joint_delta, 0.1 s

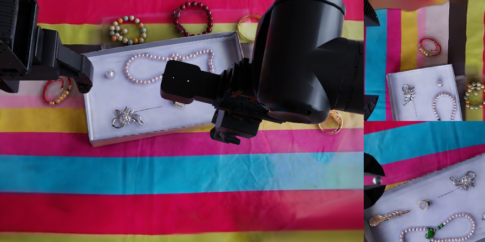R joints -85 -32 92 -108 -70 74 8, 413 -55 70, 9 18 -98, 98 -21 5, 13. L joints -103 48 -109 -91 170 48 71, 446 210 156, 0 0 -100, -2 -100 0, 94. Camera 145 7 851, 34 0 -94, -1 -100 -1

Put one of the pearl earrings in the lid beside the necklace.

R472515541531558472565493 L500500500500500500500499
